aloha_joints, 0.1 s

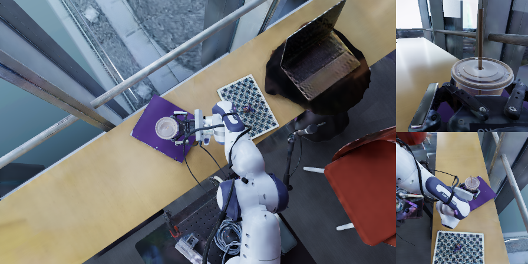R joints -33 73 7 -79 84 100 27, 678 -61 113, 51 86 -9, 86 -51 1, 87. Camera 425 -52 1430, 12 -10 -99, -54 -84 1
[-0.580, 1.276, 0.128, -1.383, 1.457, 1.754, 0.475, 0.99]

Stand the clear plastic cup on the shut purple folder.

[-0.564, 1.341, 0.121, -1.290, 1.429, 1.733, 0.522, 1.00]
